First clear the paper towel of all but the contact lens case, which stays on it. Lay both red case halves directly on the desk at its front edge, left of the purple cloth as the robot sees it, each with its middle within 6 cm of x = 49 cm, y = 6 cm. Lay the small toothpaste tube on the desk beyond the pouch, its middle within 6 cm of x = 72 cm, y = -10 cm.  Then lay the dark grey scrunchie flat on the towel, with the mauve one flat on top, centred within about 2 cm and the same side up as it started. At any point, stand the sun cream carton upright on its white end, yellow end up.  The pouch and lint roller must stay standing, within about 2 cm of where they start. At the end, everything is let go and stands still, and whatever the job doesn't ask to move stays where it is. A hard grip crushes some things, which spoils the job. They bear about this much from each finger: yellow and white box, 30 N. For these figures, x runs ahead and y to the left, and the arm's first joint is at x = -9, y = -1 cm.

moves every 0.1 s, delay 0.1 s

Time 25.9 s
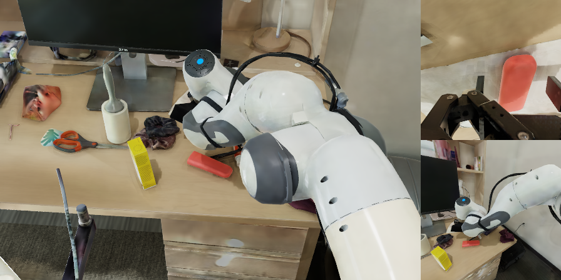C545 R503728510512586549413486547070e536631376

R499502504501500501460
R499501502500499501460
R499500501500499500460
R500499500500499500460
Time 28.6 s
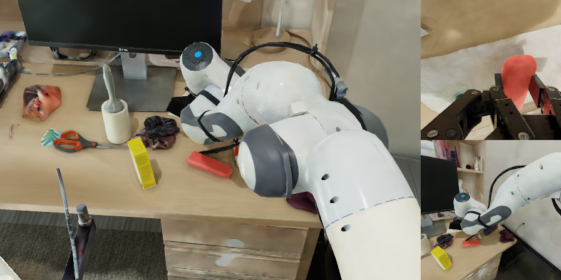C545 R500720508512586550415483550036e534622374

R489467398492535501490
R493474388492541501490
R508483385493545499490
R521491387495547498490
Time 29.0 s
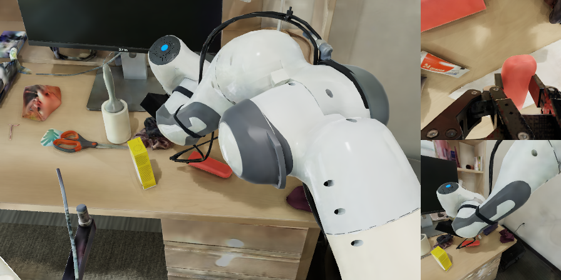C545 R494711484524589539436484575036e527600364

R539500396498546496490
R552508404500545495490
R555513418502539495490
R553515429503533495490
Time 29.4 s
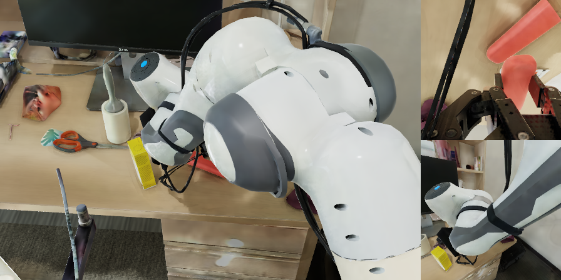C545 R504711455540589522476487596036e523587353

R543515443503525495490
R533514454502519495490
R521513467502512496490
R514513477502508497490
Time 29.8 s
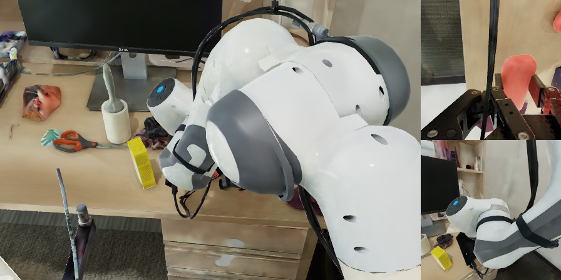C545 R519718437549587511501487599036e523582349

R506513486502504498490
R501513494
R497512500e488508499
R495512505503498500490e486510499
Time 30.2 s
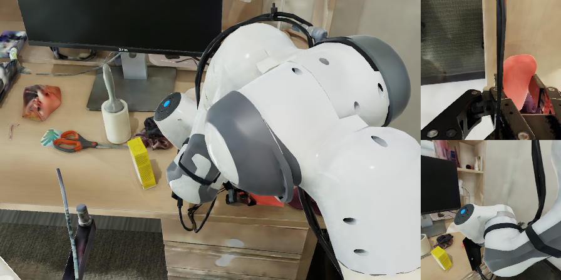C545 R523722430551586507508487599036e523581348

R493512507502498500490
R491513507
R491512508
R492512509
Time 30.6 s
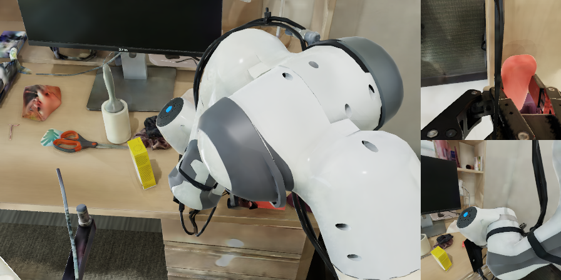C545 R524723430550586508508486599036e521582347

R492509509e487512502
R491508509e488511502
R491507509
R490506509501497499490
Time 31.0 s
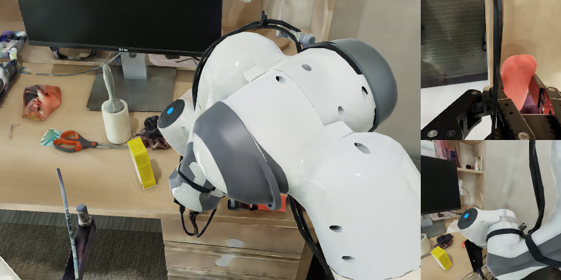C545 R524724430550586508509485599036e519583347

R491506509501497499490
R492506509501497499490
R493505509500497499519
R494504508500498499519
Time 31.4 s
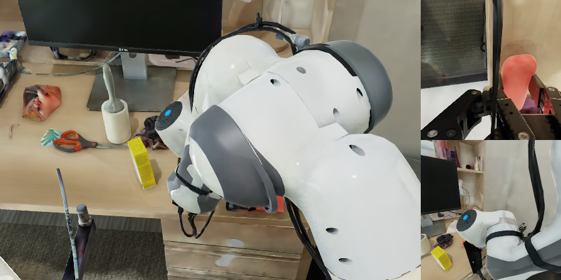C545 R523725430550586509508485599036e518583347

R497502507500499499519
R498501504500500499511
hold
hold
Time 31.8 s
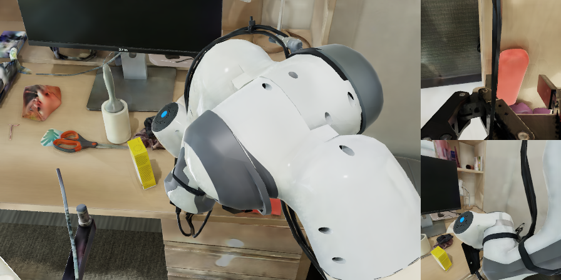C545 R521726432551586511506484599054e517585348

R501498498
R502498497
R502498497
R501498497
R501498498
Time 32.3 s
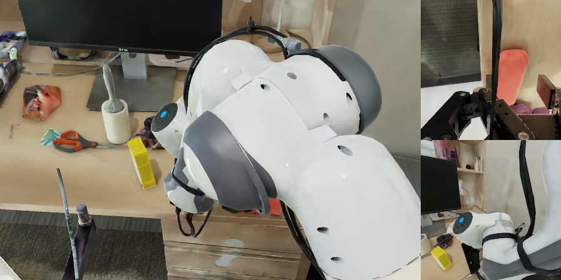C545 R522727432551585510506484599054e517586348

R500498498
R500498499
R499498499
R499498499
R499498499
R499499498
R500499498
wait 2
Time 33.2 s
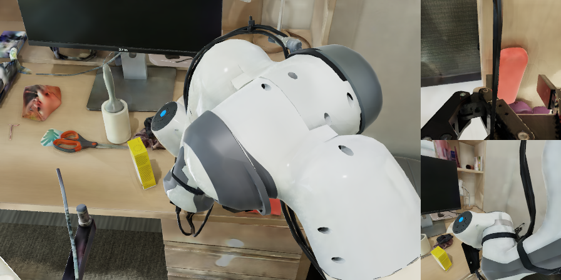C545 R522726432552585510506485599054e517585348

R500500498
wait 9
R497492501
R495484500
R487474509500501502518
R479467517500502504518
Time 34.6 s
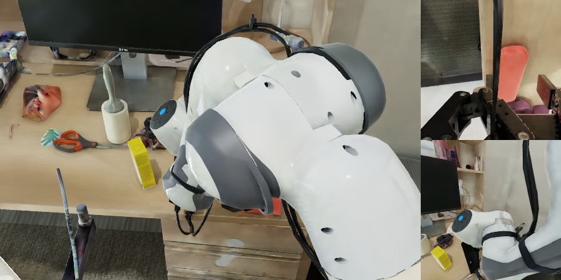C545 R521724432551585510507485599055e518584347

R467469537499510512515
R458474555499517518506
R456485568497522523500
R458496576496525524500
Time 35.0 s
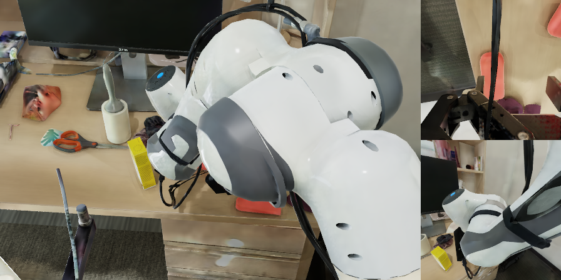C545 R511714440540592504520487597072e521583349

R463511570495521520500
R466523564495517515500
R473532547496511508500
R478536533498507504500
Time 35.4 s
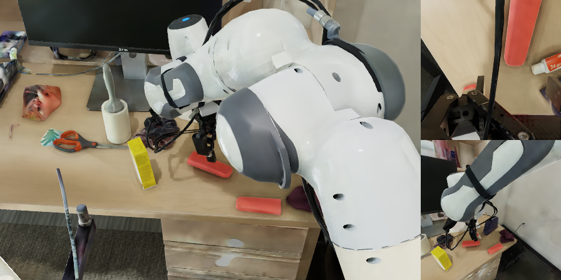C545 R503710456518598494542498591072e526591359

R485533521499503501500
R490527514
R494518510
R496512509
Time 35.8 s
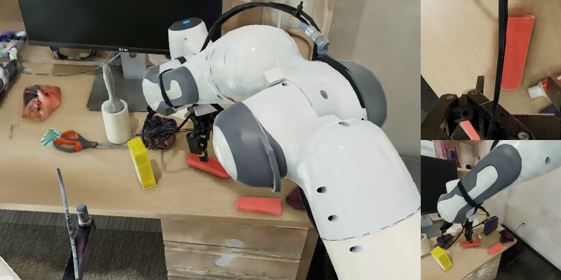C545 R499717461515598492545501589072e525600364

R497509508
R497508507
R498509506
R498510505
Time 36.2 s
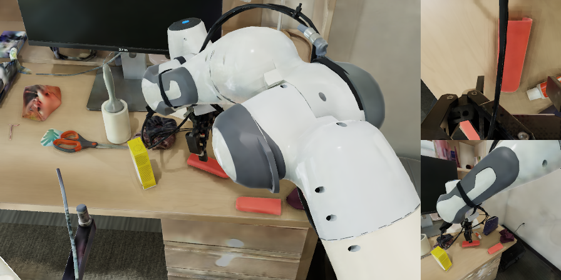C545 R499717462515598492545501589072e525602365

R498510505
R498507504
R499503503
R499500502
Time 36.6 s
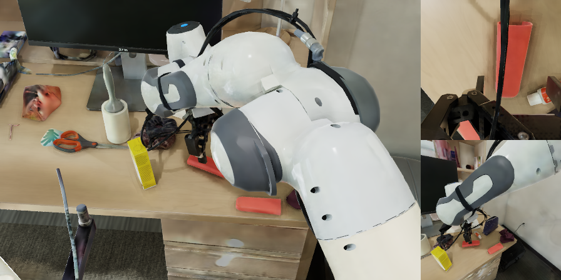C545 R498720463516598491546501589072e525604366

R500497501
R501497500
R502498499
R502499499
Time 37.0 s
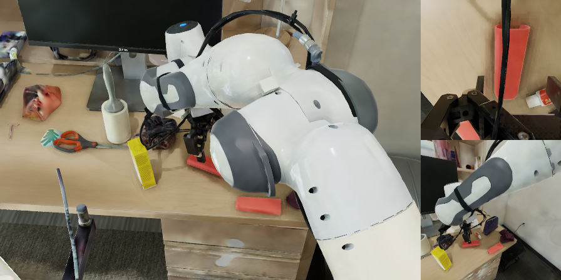C545 R498720464516598492546500589072e524605366

R502499498
R502499498
R501499498
R501499498
R501499498
R503507496
R504515495
R504521495
R503525497
R501524501
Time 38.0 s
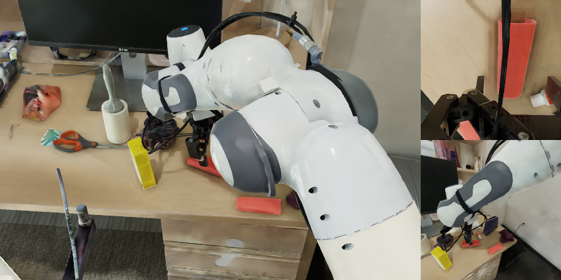C545 R499723462517598490546501589072e524606366

R500522503
R499518505503500502500
R498515505503501502500
R498512505503501502500
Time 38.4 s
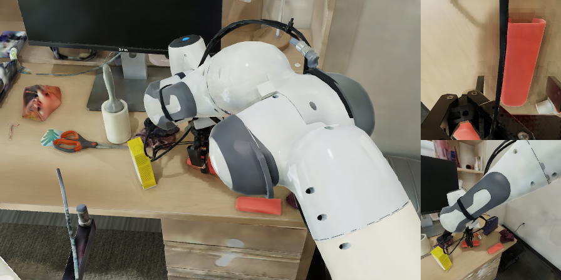C545 R500728461517598490546501589072e524607367

R498511505
R498509505
R497507505
R497506505
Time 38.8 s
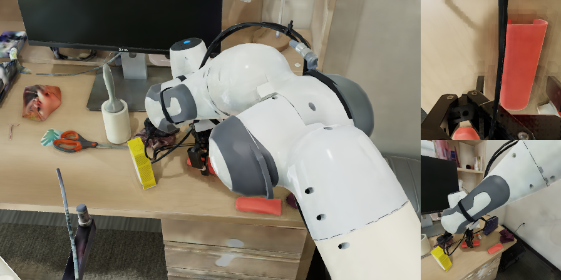C545 R500729461516598490547501588072e524608367

R497506505
R497506505502500501460
R498505504502500501460
R498504503501500501460
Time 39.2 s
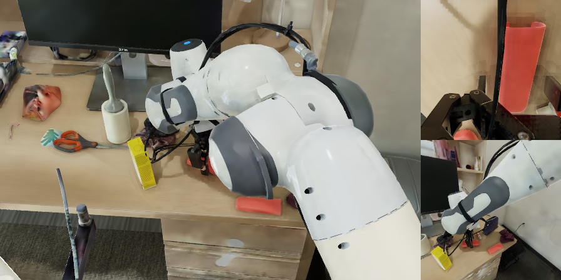C545 R500730461516598491547501588064e524608367

R499502502500500500460
R499501501500500500460
R499499501500500500460
R499499501500500500463
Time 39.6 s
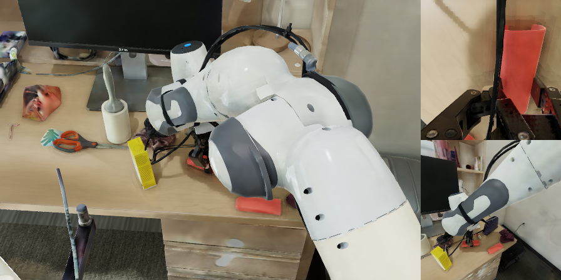C545 R500731462516598492547500588037e524609367

R499499501500500500463
R499499501500500500463
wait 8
R500491500
R500481500
R505465497499496500490
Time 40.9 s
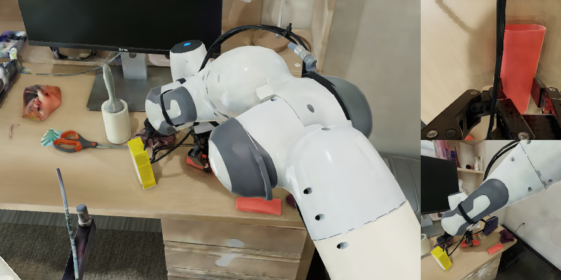C545 R499730463515599492547500588037e524609367

R510452493499493500490
R527452483499485500490
R543458472498478499490
R556475462498473499490
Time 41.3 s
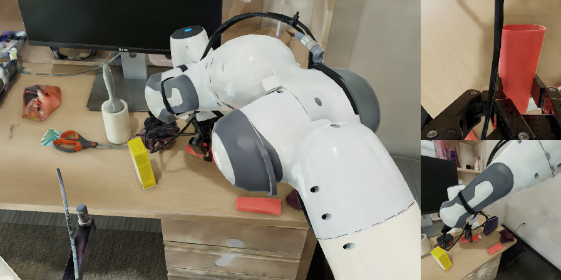C545 R501721464515599494541499591037e526603366

R561491457499471499490
R555503457499474500490
R546509458499477500490
R533511464499483500490
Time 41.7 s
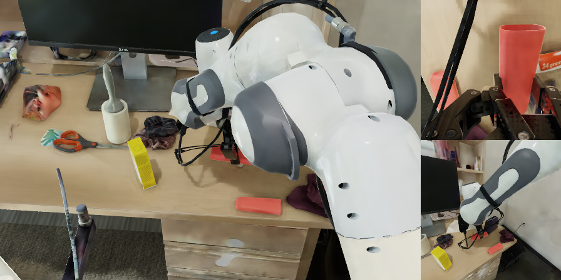C545 R516719458517598497519500598037e531592362

R524511470499488500490
R515510477500492500490
R510509482500494500490
R507506486500495500490
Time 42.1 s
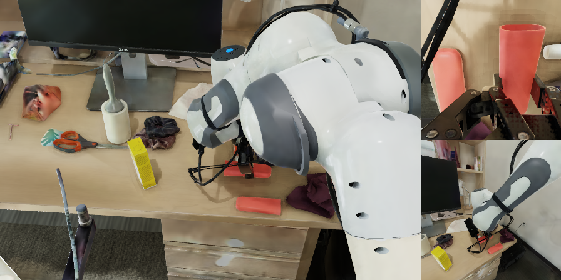C545 R523724452518598498510501599037e534589361

R506505489500496500490
R505505492501496500490
R505505493501496500490
R505505494501496500490
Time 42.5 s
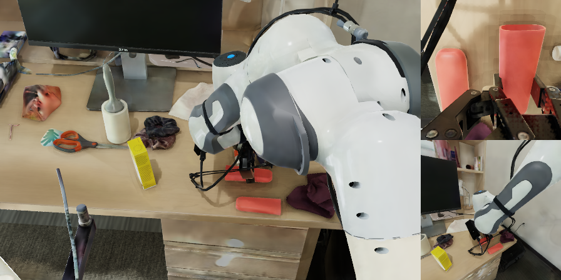C545 R523726451518598498510501600037e534589361

R505505494500496500490
R504504495500496500490
R504502495500496500490
R504501496500496500490
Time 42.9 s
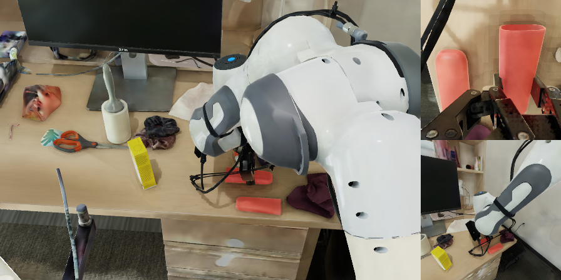C545 R524728450518598498509501600037e534589361

R504500496501496500490
R504500496501496500490
R504500496
R503499495500498500518
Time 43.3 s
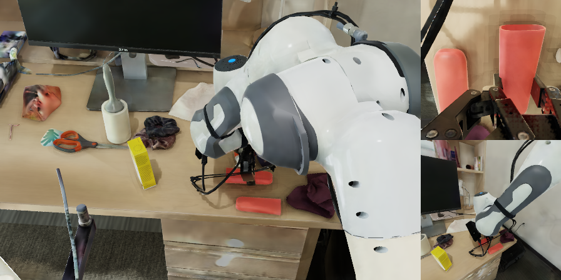C545 R524728450518598499507500600037e534589361

R502497496500499500518
R501496497500500500518
R500495498500500500511
R500496498
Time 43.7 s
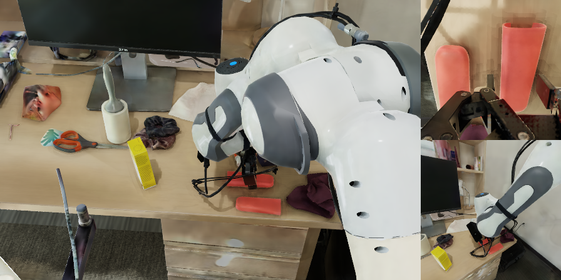C545 R525729450518598499506500600053e534589361

R500498499
hold
hold
hold
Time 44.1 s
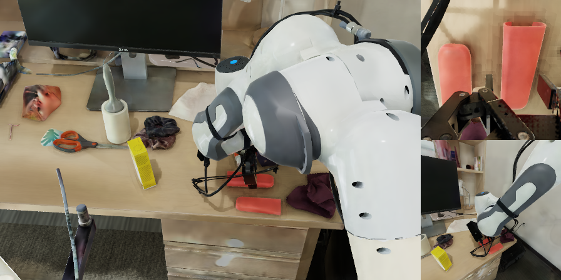C545 R525728449518598499506500600055e534588360

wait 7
R499491501
R497481501
R494470507500493500500
R491462511499486499500
R490464514498474498491
R490471515498464497491
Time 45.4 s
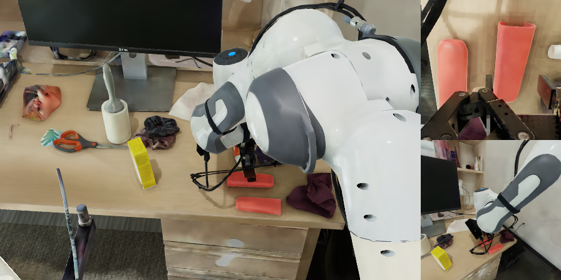C545 R523721452518598501497499600053e535586359

R491480516497456496494
R492487516497451495500
R492491518497449494500
R491493520497448494500
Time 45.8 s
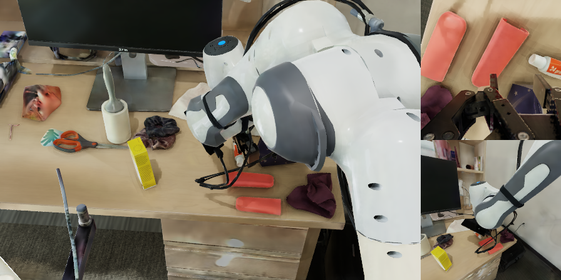C545 R520715456520598507455502589046e536584358

R491494521497449493500
R491496522498451493500
R491498522498456492500
R491501522498460493500
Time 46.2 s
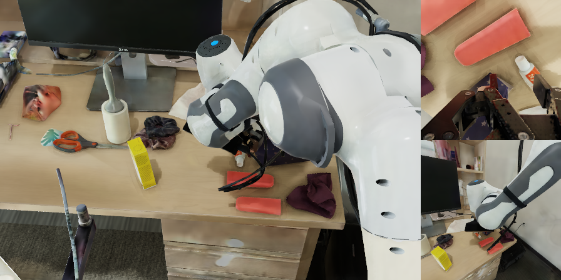C545 R518713460522596515418510556046e538584359

R491505522498465493500
R491509522499467493500
R493514520499474494500
R494518517499479496500
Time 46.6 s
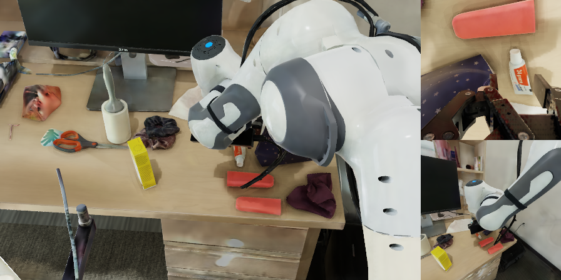C545 R516713464523595521405518523046e539585360

R495517514500487498500
R496515513500492499500
R497511511501496500500
R497507510
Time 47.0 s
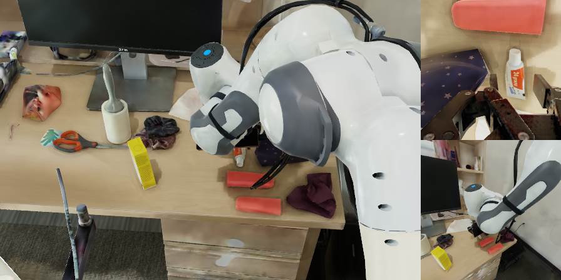C545 R516717466523595522403521511046e539588362

R496504509
R497503508
R497503508
R497504506
